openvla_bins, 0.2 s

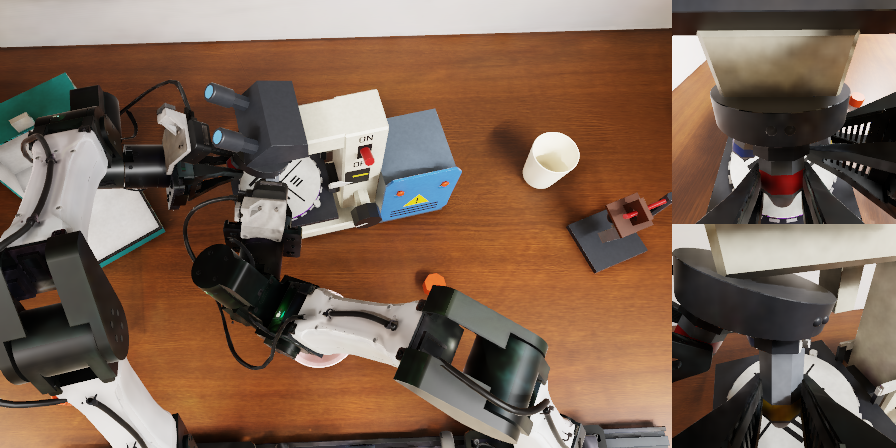R -94 -49 795, 6 -85 52, 99 9 4, 24. L -146 -81 781, 91 -5 42, 22 91 -36, 25. Camera 888, 1 -37 -93

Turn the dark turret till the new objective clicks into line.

128 128 128 129 123 120 38 128 128 128 128 128 128 39
